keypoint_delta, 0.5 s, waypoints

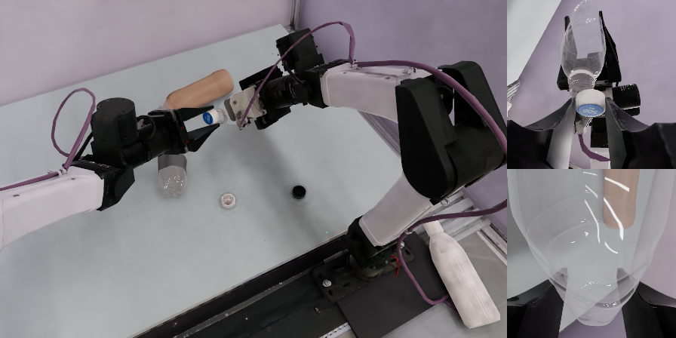R 13 575 588, -63 66 42, -38 -72 58, 52. L -89 516 470, 60 29 74, -26 -81 53, 29. Camera 700, 0 83 56, 100 0 0

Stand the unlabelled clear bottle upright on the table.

R500499500481470520511529473 L501507503508530483492482513
